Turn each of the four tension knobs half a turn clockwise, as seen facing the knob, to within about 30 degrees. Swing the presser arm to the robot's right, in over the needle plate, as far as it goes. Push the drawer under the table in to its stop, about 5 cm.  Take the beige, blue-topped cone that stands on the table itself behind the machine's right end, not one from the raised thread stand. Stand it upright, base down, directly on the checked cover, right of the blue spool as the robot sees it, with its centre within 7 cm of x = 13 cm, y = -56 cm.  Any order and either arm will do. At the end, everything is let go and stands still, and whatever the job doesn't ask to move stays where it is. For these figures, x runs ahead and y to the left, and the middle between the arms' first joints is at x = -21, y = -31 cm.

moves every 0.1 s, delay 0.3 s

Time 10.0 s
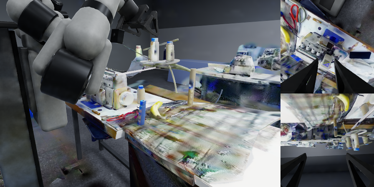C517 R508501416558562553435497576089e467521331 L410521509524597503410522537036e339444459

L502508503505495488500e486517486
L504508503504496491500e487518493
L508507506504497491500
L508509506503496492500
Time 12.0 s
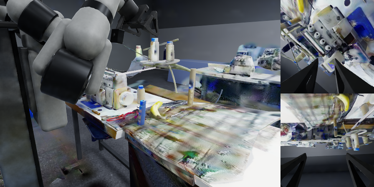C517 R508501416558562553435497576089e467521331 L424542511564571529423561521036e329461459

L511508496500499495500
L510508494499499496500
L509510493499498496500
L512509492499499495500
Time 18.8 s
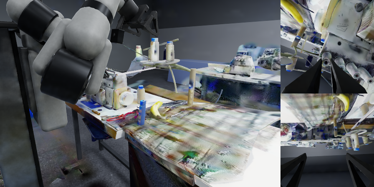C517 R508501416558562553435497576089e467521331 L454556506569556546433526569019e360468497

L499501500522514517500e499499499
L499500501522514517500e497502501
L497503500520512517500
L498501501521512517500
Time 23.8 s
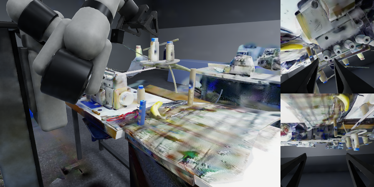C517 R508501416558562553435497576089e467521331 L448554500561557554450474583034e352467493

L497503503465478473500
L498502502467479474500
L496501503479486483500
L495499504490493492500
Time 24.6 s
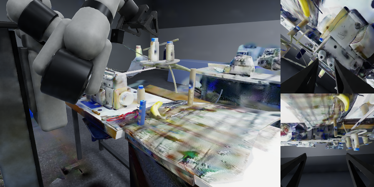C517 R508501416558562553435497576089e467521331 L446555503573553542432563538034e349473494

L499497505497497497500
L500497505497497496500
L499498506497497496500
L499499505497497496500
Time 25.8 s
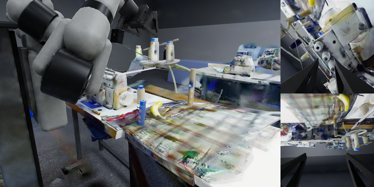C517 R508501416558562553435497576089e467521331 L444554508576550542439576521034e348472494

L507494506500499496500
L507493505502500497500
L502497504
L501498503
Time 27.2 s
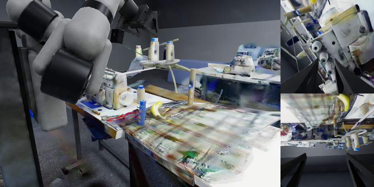C517 R508501416558562553435497576089e467521331 L445556509576549543441579515034e351473496

L502502502
L502502502499499500495
L502503502499499501495
L503504502
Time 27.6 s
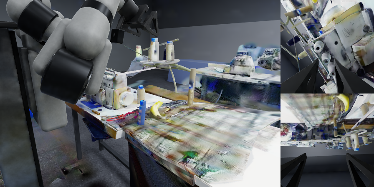C517 R508501416558562553435497576089e467521331 L447555510577548543442580515034e352474497

L502504502
L500503502499500501495
L499503500499500501495
L499502500499500501490
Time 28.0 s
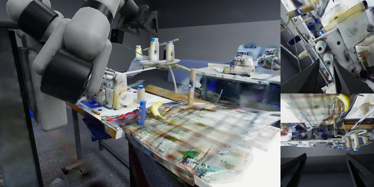C517 R508501416558562553435497576089e467521331 L449555511577547543442580516030e352474497

L499501500499500500490
L500501499500500500490
L501501498500500500491
L500500499499500500495
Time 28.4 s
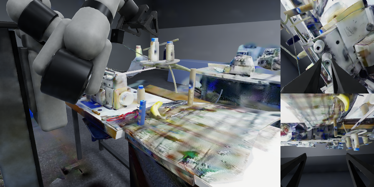C517 R508501416558562553435497576089e467521331 L448556512576548544441580515019e352475498

L501500499499500500495
L500501499504503505495
L500500499510506509505
L500501500515509513500
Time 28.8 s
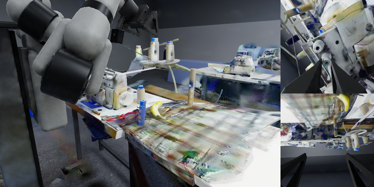C517 R508501416558562553435497576089e467521331 L448556512576548544441580515019e352474497

L500501499518511516500
L500501500519512518500
L500501500520512518500
L500501500521512518500
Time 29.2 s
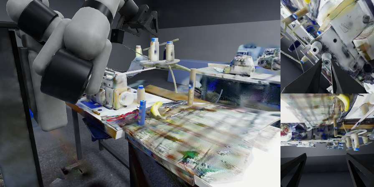C517 R508501416558562553435497576089e467521331 L448555512573551546432565536019e353472496

L500501500521513519500
L500501500521513519500
L500501501521513519500
L500501501521512519500e496500498
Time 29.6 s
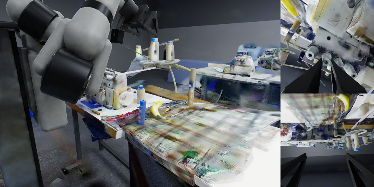C517 R508501416558562553435497576089e467521331 L448555512567555549428532562019e353469495

L499501501521512519500e495502499
L498501502520511517500
L497503500520512519500
L499501501521512519500
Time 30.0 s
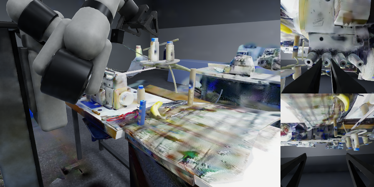C517 R508501416558562553435497576089e467521331 L448555512562556555438492578019e354466493

L499500501522512519500
L499500501522513519500e510500506
L499500501522513519500e512500507
L499500502521511518500
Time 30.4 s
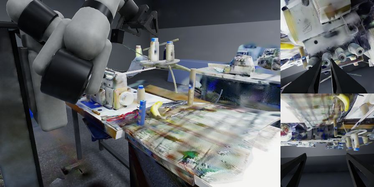C517 R508501416558562553435497576089e467521331 L448555512557555561458455579019e356465494

L499500501521511518500
L499500501522512518500
L499500501522513518500
L499500501522513519500
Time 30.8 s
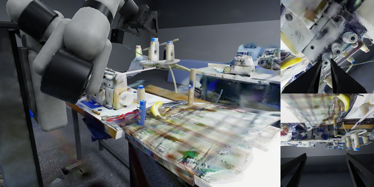C517 R508501416558562553435497576089e467521331 L448555512555550567487426566019e363464497

L499500501522513519500
L499499501522513518500
L500499501522513518500
L500499501522512518500
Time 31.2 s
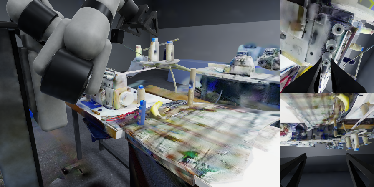C517 R508501416558562553435497576089e467521331 L448555512555543571518410540019e374464499

L500498501522512518500
L500498501520512517500
L500498501518511515500
L501498500514509511500
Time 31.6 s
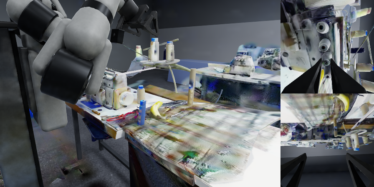C517 R508501416558562553435497576089e467521331 L448555512558536573545411508019e386464501

L500499500512507508500
L500499500507504504500
L499499501503501502500
hold
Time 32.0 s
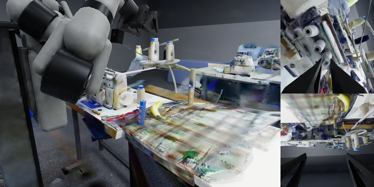C517 R508501416558562553435497576089e467521331 L448555512561531573559421485019e394467502

L498500501
L498500501
L498499501
hold
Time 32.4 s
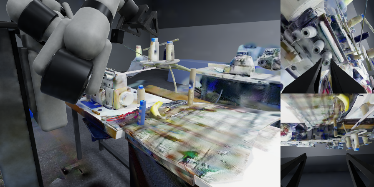C517 R508501416558562553435497576089e467521331 L448555512561530573560422483019e396468502

hold
L499500501500501501517
L499500500500501501517
L499498501500500500512
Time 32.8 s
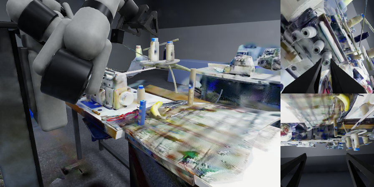C517 R508501416558562553435497576089e467521331 L448555512561530573560422482019e396468502

L497501500
hold
hold
hold
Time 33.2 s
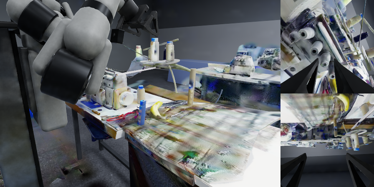C517 R508501416558562553435497576089e467521331 L449555513561530573560422482035e396468502

L495499495496498497500
L491497492493496494500
L491495493492495493500
L491494494492494492500
L489495494492493492500
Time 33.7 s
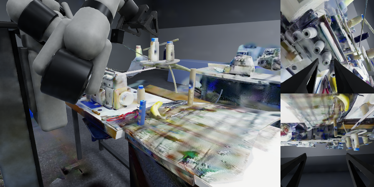C517 R508501416558562553435497576089e467521331 L447555511560532573558420487035e393467502

L490496495493493493500
L494498498485489486500
L498500500476485478500
L499499502470481472500
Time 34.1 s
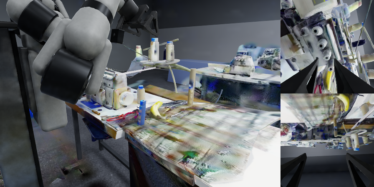C517 R508501416558562553435497576089e467521331 L443553508557534575551414500035e383465501

L497500503466478469500
L497500502464477467500
L498500502464477466500
L498500501464477467500
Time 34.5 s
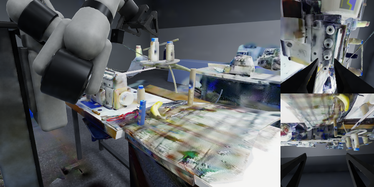C517 R508501416558562553435497576089e467521331 L442553508553544572511412546035e367463497

L497502500463477467500
L498502502463477467500
L497503502463478468500
L497503504464477468500
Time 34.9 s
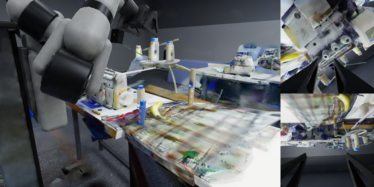C517 R508501416558562553435497576089e467521331 L443552507556554563456455578035e350464490

L497503503464477468500
L497504502466479470500
L497504501468480472500
L495502503479487482500
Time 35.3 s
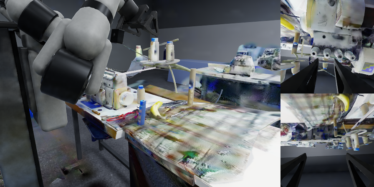C517 R508501416558562553435497576089e467521331 L443552507565556551428526564035e346467488

L494501505491493492500
L493499508496495495500
L495499506496496495500
L495498507497496496500
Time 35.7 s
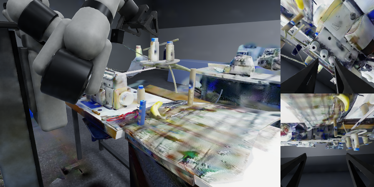C517 R508501416558562553435497576089e467521331 L441553509570553547429561536035e346469490

L496498506498497497500
L497498506497497497500
L498499506497496496500
L499500506497496496500
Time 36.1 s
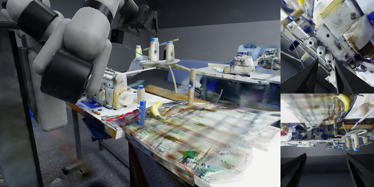C517 R508501416558562553435497576089e467521331 L439553510571552548431566530035e345469489

L499501504496497496500
L500499506497497496500
L498500506497496497500
L498500505498497498500
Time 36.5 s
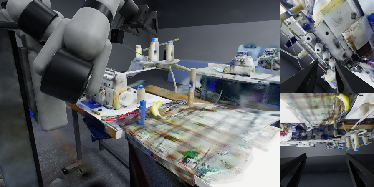C517 R508501416558562553435497576089e467521331 L439553512571551548433571523035e345469489

L500500505498497497500
L502501505497496496500
L503502505497496496500
L504502504497497496500
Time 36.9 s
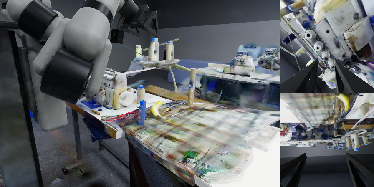C517 R508501416558562553435497576089e467521331 L438553514571551549435574518035e346469490

L504501505497497496500
L502501504499497497500
L501500502
hold
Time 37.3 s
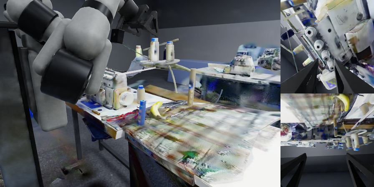C517 R508501416558562553435497576089e467521331 L439554515571550550438578510035e347470492

hold
hold
hold
hold
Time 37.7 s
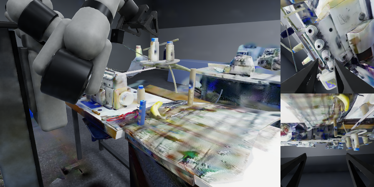C517 R508501416558562553435497576089e467521331 L440553516571549551439578510035e347471493

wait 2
L502502501
L503503502
L503503504
L502503505
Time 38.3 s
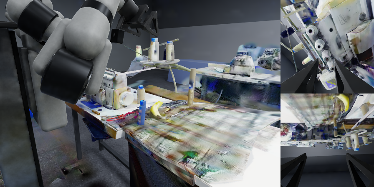C517 R508501416558562553435497576089e467521331 L440554516571549551439579510035e348471493

L502502504
L502502504500500501495
L503502505500500501495
L503502505
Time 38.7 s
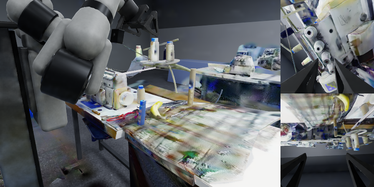C517 R508501416558562553435497576089e467521331 L441555516571549551439579510035e349473494

L503502503
L500502502500500501495
L499503501500500501495
L499503502500500501490
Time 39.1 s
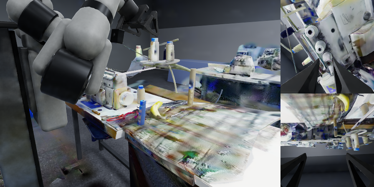C517 R508501416558562553435497576089e467521331 L443554518572548551440579510030e349473495

L500502501500500501490
L500500501500500500490
L501500501500500500491
L501500501500500500495
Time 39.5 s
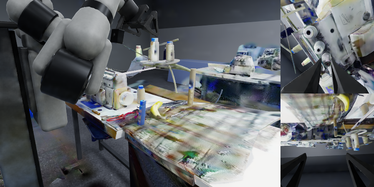C517 R508501416558562553435497576089e467521331 L443555518571548551439579510019e350473496

L501500501500500500495
L501500501504503505495
L500500501509506510505
L499501502514509515500
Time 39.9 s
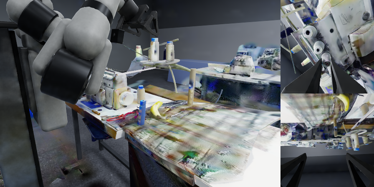C517 R508501416558562553435497576089e467521331 L443555518571548551439579510019e350473495

L499501502516511518500e503490495
L499501502518512520500e503489494
L501500502519512520500
L501498504520512520500
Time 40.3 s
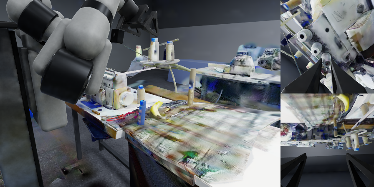C517 R508501416558562553435497576089e467521331 L442555518568552552429564530019e349471494

L499501502520513521500
L499501503520513521500
L500500503519513521500e496498497
L500500502519513521500e495500498
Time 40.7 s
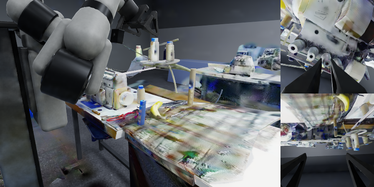C517 R508501416558562553435497576089e467521331 L442555518562556556422530555019e350468492

L498500503519512520500
L499499502519512519500
L499500502520512520500
L500500502520512521500
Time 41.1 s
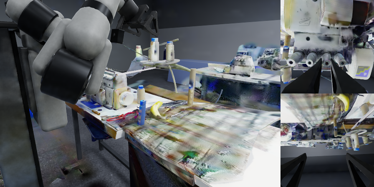C517 R508501416558562553435497576089e467521331 L442556518556557560431491572019e349466491

L500500502520512521500
L500499502520513520500
L501498502520513520500e511500507
L501499502520513520500e514501509
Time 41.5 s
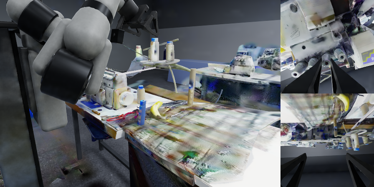C517 R508501416558562553435497576089e467521331 L442555518550555567452454574019e352465492

L499499502520512520500
L500498502520513520500
L500499501519513521500
L500500501519513521500
